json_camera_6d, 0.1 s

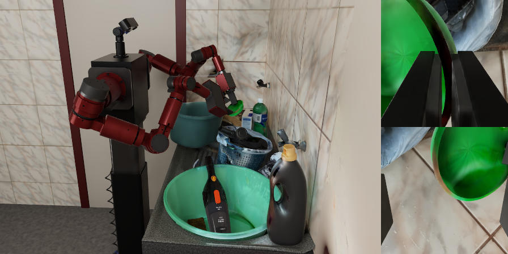R 172 -95 1462, 64 29 71, -17 -85 49, 54. L 218 -127 1578, 39 92 1, 36 -16 92, 4. Camera 791, 0 -94 -34
{"right": {"position": [0.172, -0.095, 1.462], "rotation": [-0.750, 0.436, 0.497, -0.170, -0.853, 0.493], "gripper": 0.054}, "left": {"position": [0.218, -0.127, 1.578], "rotation": [-0.849, 0.355, 0.391, 0.356, -0.162, 0.920], "gripper": 0.004}}

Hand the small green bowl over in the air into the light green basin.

{"right": {"position": [0.175, -0.093, 1.469], "rotation": [-0.725, 0.429, 0.539, -0.158, -0.865, 0.477], "gripper": 0.052}, "left": {"position": [0.218, -0.137, 1.574], "rotation": [-0.848, 0.359, 0.391, 0.356, -0.162, 0.920], "gripper": 0.000}}
